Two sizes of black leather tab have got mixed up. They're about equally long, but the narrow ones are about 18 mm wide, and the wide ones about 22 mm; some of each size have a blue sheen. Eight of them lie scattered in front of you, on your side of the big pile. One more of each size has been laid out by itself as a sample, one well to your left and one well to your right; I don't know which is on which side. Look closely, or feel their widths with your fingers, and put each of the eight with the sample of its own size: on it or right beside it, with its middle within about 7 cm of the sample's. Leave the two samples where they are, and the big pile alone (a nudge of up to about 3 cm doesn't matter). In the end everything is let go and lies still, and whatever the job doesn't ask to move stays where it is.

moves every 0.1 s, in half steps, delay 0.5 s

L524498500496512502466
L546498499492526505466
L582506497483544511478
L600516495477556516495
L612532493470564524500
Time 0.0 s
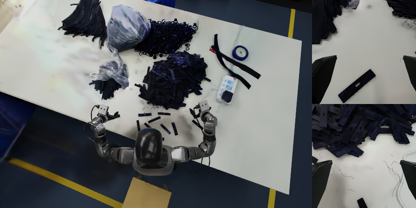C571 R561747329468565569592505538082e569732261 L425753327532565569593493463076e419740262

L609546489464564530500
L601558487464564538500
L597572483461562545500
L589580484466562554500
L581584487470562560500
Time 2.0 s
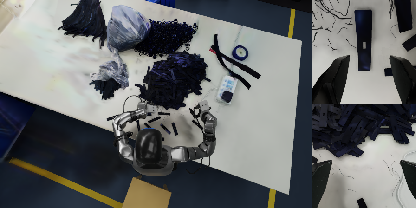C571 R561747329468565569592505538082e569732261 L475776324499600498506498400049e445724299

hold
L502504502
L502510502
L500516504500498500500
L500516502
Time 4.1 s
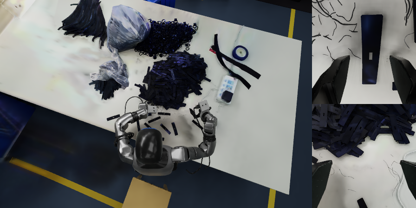C571 R561747329468565569592505538082e569732261 L476783325499600499508499400049e447729298

L500500500
hold
L500502496
L498502496498500500460
L498504496498500500460
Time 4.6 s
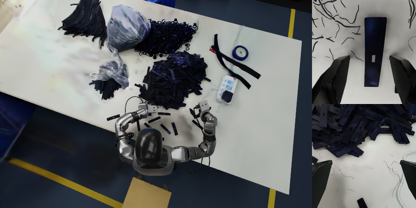C571 R561747329468565569592505538082e569732261 L476784326500600500508500400049e448729298

L500502498498500500474
L500502498500500500489
L498502498500500500489
L500502498500500500489
L500474498
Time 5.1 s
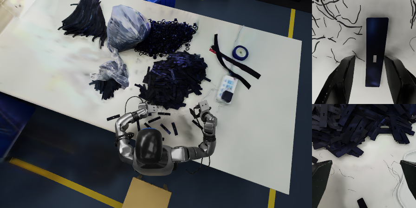C571 R561747329468565569592505538082e569732261 L476784326500600500509500400020e448729298

L498446498
L502454498
L502480498
hold
hold
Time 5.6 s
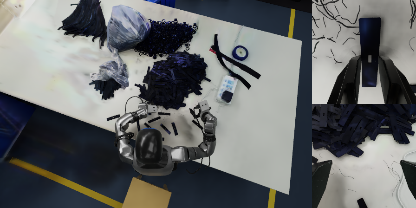C571 R561747329468565569592505538082e569732261 L476783326500600500508500400020e447729298

hold
hold
hold
hold
hold
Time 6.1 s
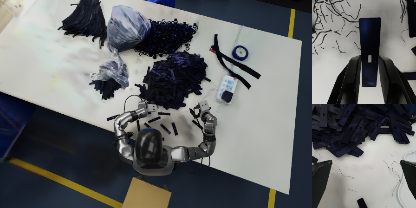C571 R561747329468565569592505538082e569732261 L476777326500600500508500400020e444725298

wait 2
L469494492500496500490
L441490484498494500490
L402488470498490500490
L381488462498490498490
L369492459498490496490
L369492461500492496490
L371502463500490496490
L375508466502492494490
L392522475502492496490
L413530484504494496490
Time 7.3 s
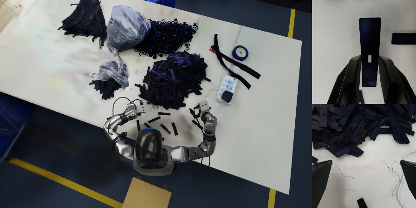C571 R561747329468565569592505538082e569732261 L448775319498600498521498402020e428722287

L447534493504494496490
L468532496504494498490
L486518501502496500514
L494508498500498500510
L494500498500498500507
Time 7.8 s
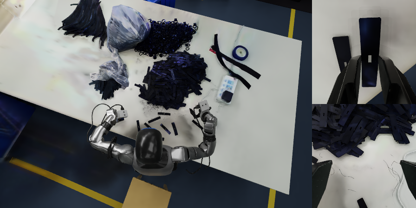C571 R561747329468565569592505538082e569732261 L424780312500600497527497404020e416719273

L496500496
L494500496
L494500496
L496500496
L496500498
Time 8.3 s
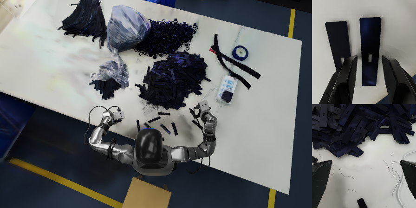C571 R561747329468565569592505538082e569732261 L422783312501600498528498404030e416720272

hold
hold
hold
hold
L518478493500504498500
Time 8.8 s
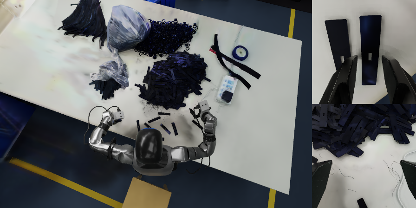C571 R561747329468565569592505538082e569732261 L421783312501600498529498404030e416720271

L535454488502508494500
L580448473503514490519
L614456462503518486519
L635470451503520486511
L637478449503520486500
L637488445503520488500
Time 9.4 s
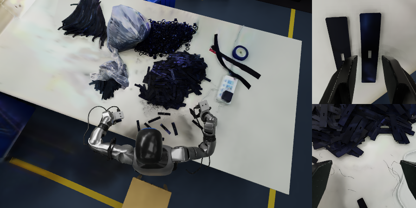C571 R561747329468565569592505538082e569732261 L423780311501600499528498404030e415719271

L635494445501518488500
L629498443501516490500
L623502444501514492500
L620506438500516494500
L629506421491518493500e598454594
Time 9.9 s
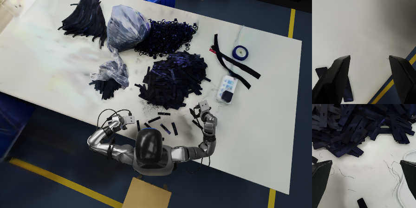C571 R561747329468565569592505538082e569732261 L451773302513599500513498401047e418719274

L646508408487522489500
L630516409484512493500
L572530437486500501500
L543530461490498501500
L517520481492498503500
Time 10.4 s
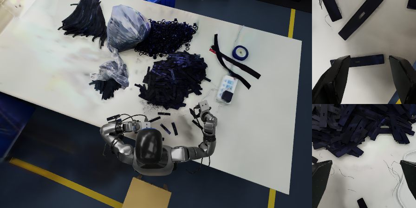C571 R561747329468565569592505538082e569732261 L483772293526597504494506400047e434722291

L505510490
L498504496
L498504494e500508500
L498504494e498512500
L498502494
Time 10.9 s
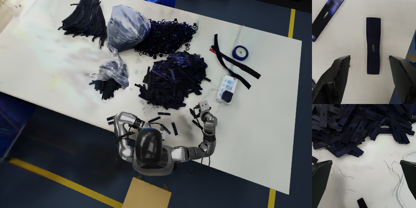C571 R561747329468565569592505538082e569732261 L498775282529596496489499401047e451711302

hold
Le498506500
L498502496e496510500
L498502496e496510500
hold
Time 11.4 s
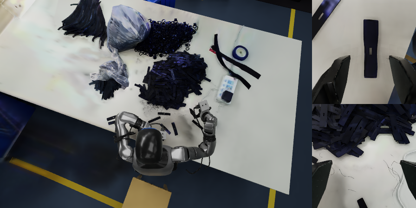C571 R561747329468565569592505538082e569732261 L498775283528596496490499401047e453711302

hold
hold
hold
hold
L500520496
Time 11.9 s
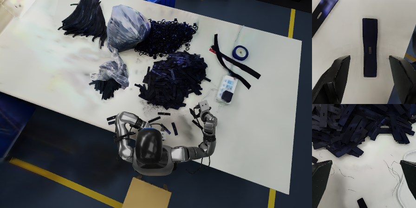C571 R561747329468565569592505538082e569732261 L498776282527596495489498401047e453711302

L502540494500496500500
L502544500
L502538506
L501528508
L502524506
L500514506502498500461
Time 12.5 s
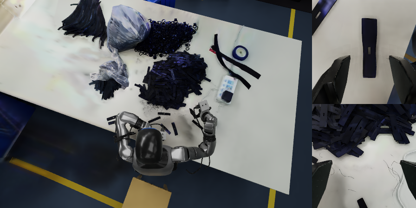C571 R561747329468565569592505538082e569732261 L498779281527596494490497401047e454712302

L500500500500500500500
L500500500500500500513
L496500496498502502528
L498500500500500502520
L498502502
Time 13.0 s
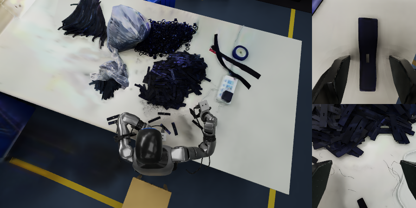C571 R561747329468565569592505538082e569732261 L499783282529596497492500400035e454718302

L498502504502500500462
L498504504502500500462
L498504500500500500476
L498502500500500500489
L498474498500500502489
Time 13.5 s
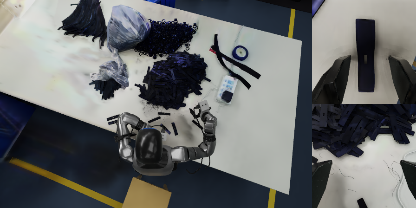C571 R561747329468565569592505538082e569732261 L499783281529596496492498400040e454718302

L498444498500500502489
L500450496
L502476494
L504494494
L504496500
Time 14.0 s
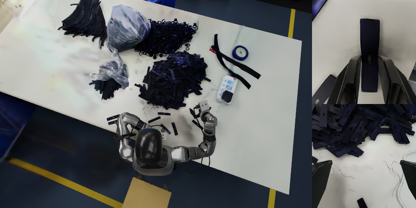C571 R561747329468565569592505538082e569732261 L499781282528596497491500400020e454715302

Le496508500
Le494514500
Le494514500
Le494514500
L473498516500496502490
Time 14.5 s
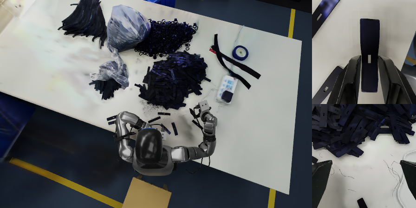C571 R561747329468565569592505538082e569732261 L499777282529596497491499400020e454710302

L444496532500494502490
L406494556502490506490
L384492566505490508490
L370494571503490508490
L370496569503492508490
L368498571503492510490
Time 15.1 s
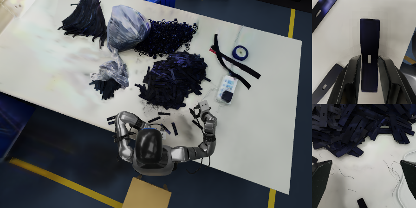C571 R561747329468565569592505538082e569732261 L493776285528596496496497400020e446708298

L367498575503490510490e439504426
L365500577501488510490e456512441
L363500579501488510490
L366496589505488510490
L361502583503486510490
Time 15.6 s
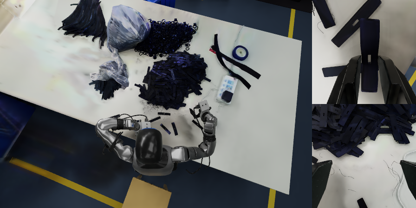C571 R561747329468565569592505538082e569732261 L468774298525597499507497400020e427704287

L359510578501484510490
L361512579503484510490
L376518570505484508490
L392518561507484508490
L433516545506488504490
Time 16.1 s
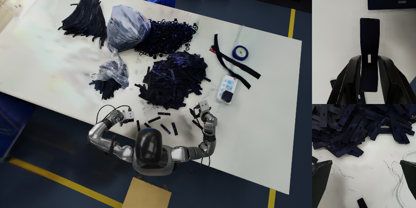C571 R561747329468565569592505538082e569732261 L440775315520598501518497402020e420707279

L456512533508492503490
L467502516508492503514
L475496512506492506510
L484492505504494504507
L486494503
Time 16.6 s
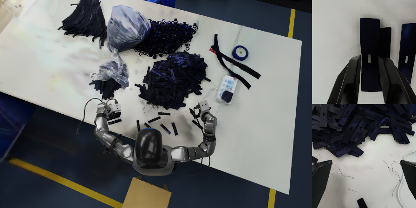C571 R561747329468565569592505538082e569732261 L419782327517599499525495403020e425716287

L488494501
L488494503
L490494503
L494498500
L496498500
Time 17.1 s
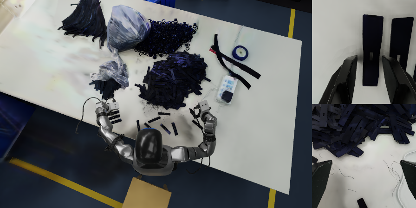C571 R561747329468565569592505538082e569732261 L416783329516599502527497404030e427721289

hold
hold
hold
L522480495500512500500
L542460491500524502500
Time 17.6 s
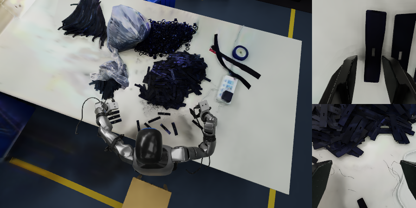C571 R561747329468565569592505538082e569732261 L415782329515599503528499404030e426718288

L588460472496544506515
L631478457492556507515
L655490446493564509509
L657496447495564508500
L655500450497564508500
L655500454498564506500e539502541
L655498456502562506500e551510551
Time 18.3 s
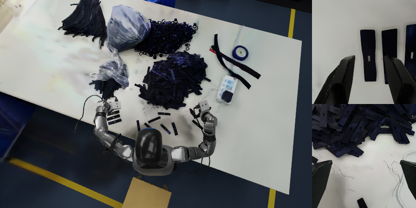C571 R561747329468565569592505538082e569732261 L427773328514599502509501400043e424710286

L660494463506562504500
L658492465508562503500
L658496463506562502500
L656498464506558500500
L656498466506556500500
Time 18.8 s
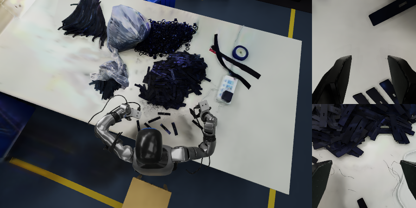C571 R561747329468565569592505538082e569732261 L463773316506600493459496409044e434705292

L656500466506558500500
L656500470508558497500e628534491
L652502468506556496500e621540476
L644502472506552496500
L607498485506538496500
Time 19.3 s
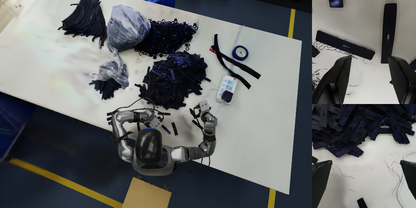C571 R561747329468565569592505538082e569732261 L497775306499600495421496438044e458708300

L577500485502528496500
L536498496500512496500
L520498495498506498500
L508498493
L508500493
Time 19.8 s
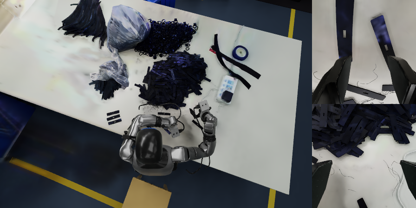C571 R561747329468565569592505538082e569732261 L526776300497600500404497472044e481714297

L507500489
L507500489
L505498492
L504500494
L502500496
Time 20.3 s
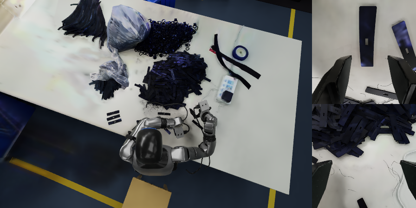C571 R561747329468565569592505538082e569732261 L528776301497600501403497475044e486715293

hold
hold
hold
L500520500
L502538500500498498500
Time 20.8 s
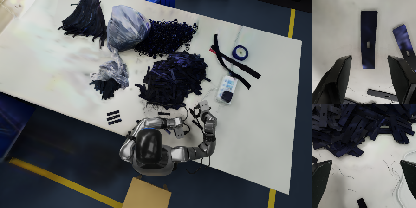C571 R561747329468565569592505538082e569732261 L529776299498600500403498476044e486717293

L500544504
L501538508504496500500
L498528506
L499522508
L496512506504500502465
L496510506504498502465
L494510502500500502477
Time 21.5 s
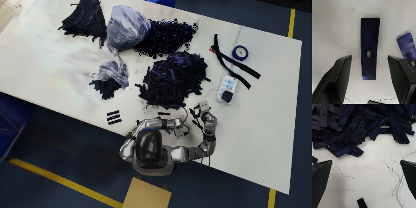C571 R561747329468565569592505538082e569732261 L530783298499600498403499475044e487720292

L494510500500498502489
L494510500500500502489
L494510500500498502489
L494478500
L494446498
